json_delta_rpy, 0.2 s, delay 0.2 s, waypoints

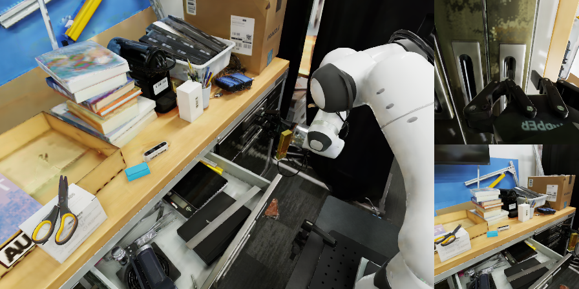R 591 -424 249, 100 6 0, 0 1 100, 38. Camera 200 377 935, 43 -58 -69, -80 -60 0

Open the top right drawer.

{"arm": {"position": {"x": 1.9, "y": -7.0, "z": -2.7}, "rotation": {"roll": 1.2, "pitch": 0.1, "yaw": -1.1}}}
